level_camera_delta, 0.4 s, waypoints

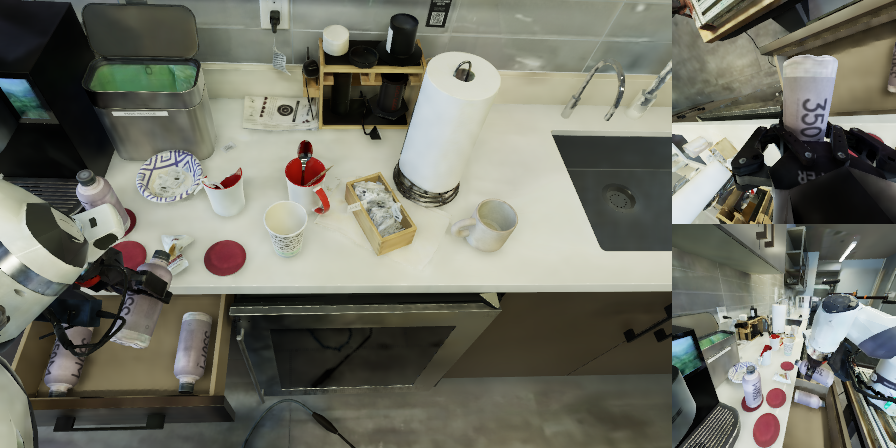R -295 757 347, 38 92 6, -90 36 23, 65. Camera 1047, 4 82 56, 100 -5 0

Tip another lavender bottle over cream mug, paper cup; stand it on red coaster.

R642459530523525470460
